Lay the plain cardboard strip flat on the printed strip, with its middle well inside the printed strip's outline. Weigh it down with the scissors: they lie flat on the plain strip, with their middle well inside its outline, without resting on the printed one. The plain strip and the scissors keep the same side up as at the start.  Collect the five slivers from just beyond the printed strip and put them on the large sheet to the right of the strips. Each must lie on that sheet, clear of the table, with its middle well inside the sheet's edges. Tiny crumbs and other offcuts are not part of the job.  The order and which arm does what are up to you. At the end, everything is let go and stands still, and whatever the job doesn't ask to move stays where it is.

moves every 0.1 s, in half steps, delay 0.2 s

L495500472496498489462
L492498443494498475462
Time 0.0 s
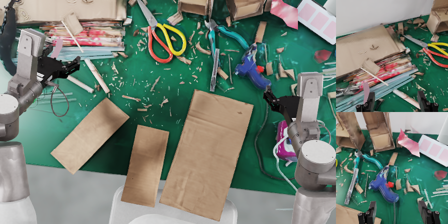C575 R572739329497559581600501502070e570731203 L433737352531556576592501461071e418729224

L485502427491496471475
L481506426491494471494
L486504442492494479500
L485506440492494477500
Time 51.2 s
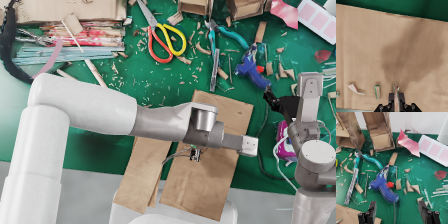C575 R572739329497559581600501502070e570731203 L518780297500600500486500401008e447676300

L502500500500500500508e509484503
L499498506
L499500504
hold
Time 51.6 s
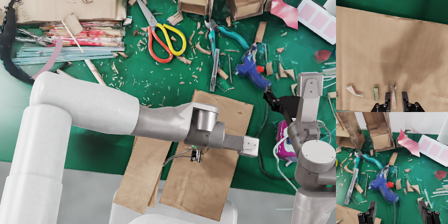C575 R572739329497559581600501502070e570731203 L518780297500600500486500401018e448675300

hold
hold
hold
hold
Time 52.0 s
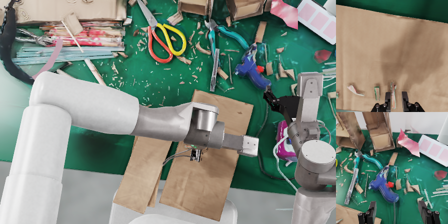C575 R572739329497559581600501502070e570731203 L518780297500600500486500401018e448675300

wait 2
L502488500
L500478500
L479474522500492500500
L457476542500482500500e467458508
L462484539502484500500e479454506
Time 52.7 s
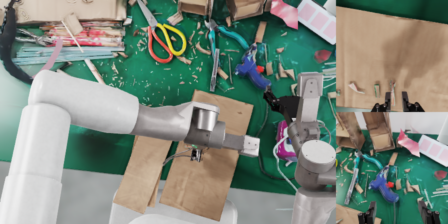C575 R572739329497559581600501502070e570731203 L516776298500600499489499401018e446671301

L461490543504490501500
L451494545500492502500
L443496555500490502500
L443498557502488500500e474456501
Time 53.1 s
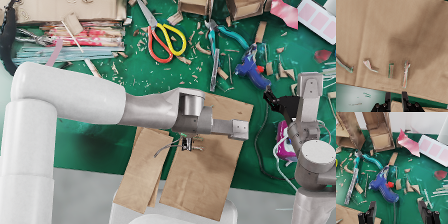C575 R572739329497559581600501502070e570731203 L509774305500600499496499400018e441665301

L443500555502488500500e477456498
L437498560502490502500
L443500555500490502500
L451502547500490502500
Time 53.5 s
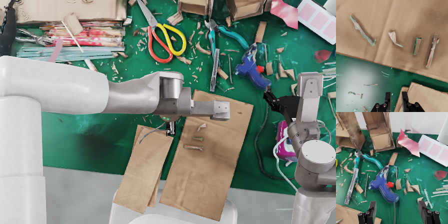C575 R572739329497559581600501502070e570731203 L498774315500600500503500400018e436659301

L462502537502492500500
L469502530502492500500
L479502520
L483502517500494500500
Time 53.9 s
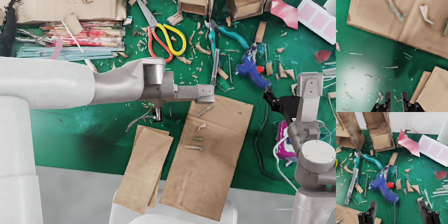C575 R572739329497559581600501502070e570731203 L490775323500600500509500400018e431657301

L484504515500494500500
L484504515500494500500
L486504513500494500500
L486506511500494500500
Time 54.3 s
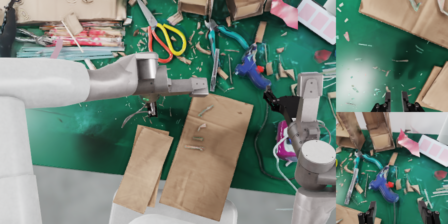C575 R572739329497559581600501502070e570731203 L487775326500600500512500401018e430657300

L487506508498494500500
L487506508498494500500
L491504506
L494504501
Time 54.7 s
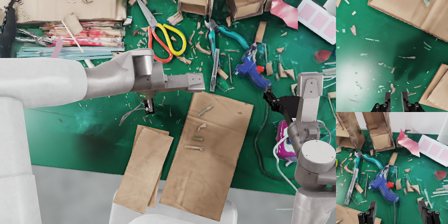C575 R572739329497559581600501502070e570731203 L485775328500600500516500401018e429658300

hold
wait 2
L496514499
L496522501
L496524501
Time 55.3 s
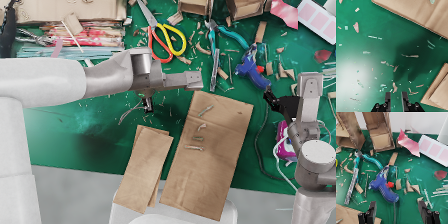C575 R572739329497559581600501502070e570731203 L485776328500600500517500401018e429658300

L500520500
L500516500
L500514500
L500514500e496520499
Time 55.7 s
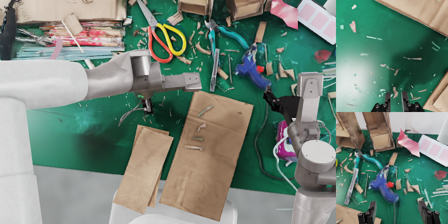C575 R572739329497559581600501502070e570731203 L484780328500600500517500401018e429661300

L500514498e494522499
L501510496500498500493
L501510496500498500493
L500508498500500500485
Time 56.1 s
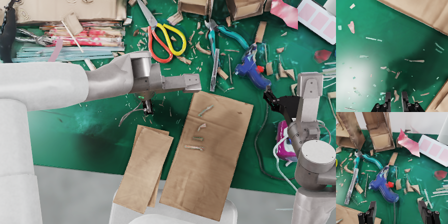C575 R572739329497559581600501502070e570731203 L484782328500600500517500402015e429663300

L498504500500500500488
L498502500500500500494
L498502500500500500494
L498502500500500500494
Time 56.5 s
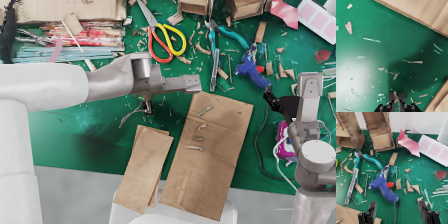C575 R572739329497559581600501502070e570731203 L484782328500600500517499402007e429664300

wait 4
L498492500
L498482500
L517472481
L536468459
L532476464500500500494
L534486464
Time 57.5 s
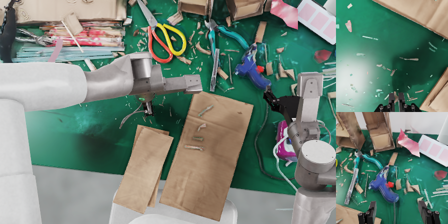C575 R572739329497559581600501502070e570731203 L487778324500600500518500402007e428663300

L541490454e523496504
L549492441e531492505
L546492447
L546494447502500500494
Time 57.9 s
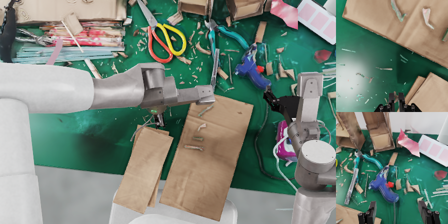C575 R572739329497559581600501502070e570731203 L494776315500600499519499402007e431663301

L547496443
L547500441e549488504
L549502441e562480503
L542500452
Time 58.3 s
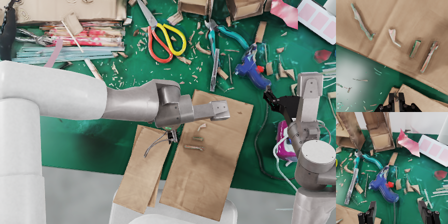C575 R572739329497559581600501502070e570731203 L503776304500600499521499402007e437664301

L534504460
L530506464500500500494
L525506469
L522504476
